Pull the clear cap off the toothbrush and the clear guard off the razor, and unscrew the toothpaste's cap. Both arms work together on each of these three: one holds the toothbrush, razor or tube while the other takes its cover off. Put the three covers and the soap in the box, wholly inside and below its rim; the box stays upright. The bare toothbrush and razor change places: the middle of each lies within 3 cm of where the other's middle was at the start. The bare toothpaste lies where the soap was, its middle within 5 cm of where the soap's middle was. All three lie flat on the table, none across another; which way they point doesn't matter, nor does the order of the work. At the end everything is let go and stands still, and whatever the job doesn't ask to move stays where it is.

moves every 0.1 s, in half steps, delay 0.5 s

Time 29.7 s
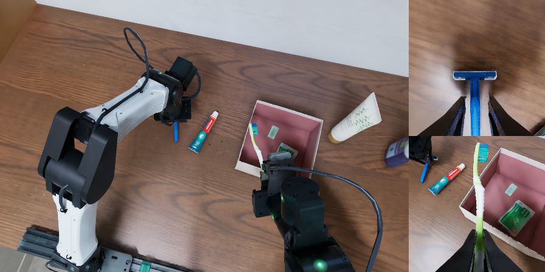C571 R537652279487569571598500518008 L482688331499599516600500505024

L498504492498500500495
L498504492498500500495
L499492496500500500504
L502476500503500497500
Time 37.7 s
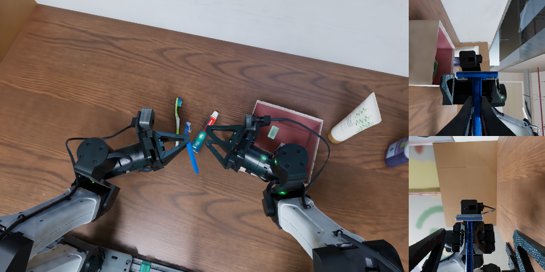C571 R504642299412504547501600493075 L496639296595502532501400503009

hold
hold
hold
hold
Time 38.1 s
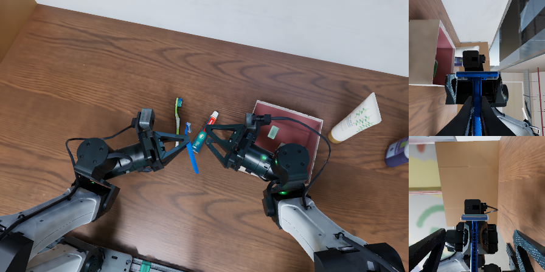C571 R504640299412503547501600495075 L496639295595502532501400503009

R492500502
R483500504
R466498511
R453500518
R455504524498506500500
R461514526496508499500
R478528526491510498500
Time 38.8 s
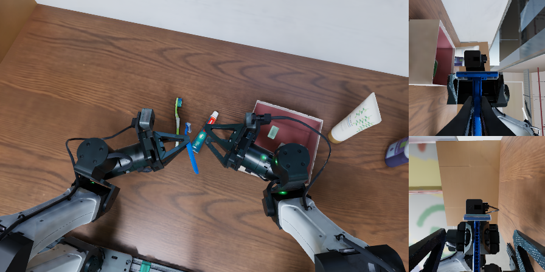C571 R503639299411503546501600496075 L496639295595502532501400503009

R487530524491508498500
R497528521491508498500
R500528516493506498500
R502528514493506498500
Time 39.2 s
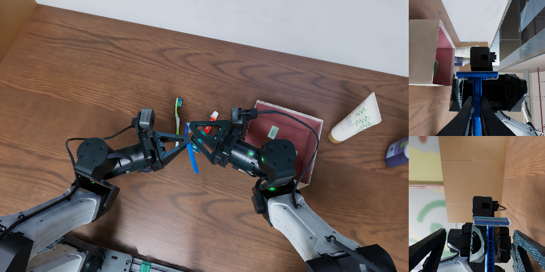C571 R495635299410500543500600500075 L496639295595502532501400503009

R501528512494504500500
R501528510494504500500
R501528510493504498500
R502520508496504499500
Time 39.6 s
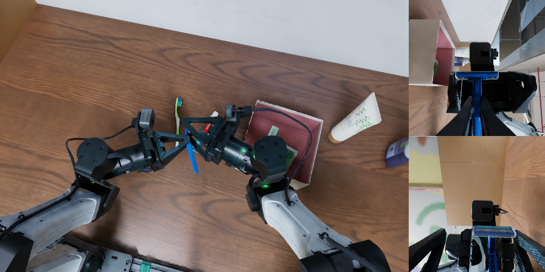C571 R492635301411501545500600499075 L496639295595502532501400503009

R501512504
R500508502
R500504500
hold
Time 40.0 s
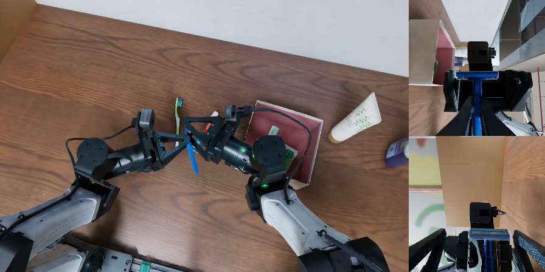C571 R492637302411502546501600497075 L496639295595502532501400503009

hold
R500502498498498500495 L500500500500498500506
R500502498498498500495
R500502498498498500491
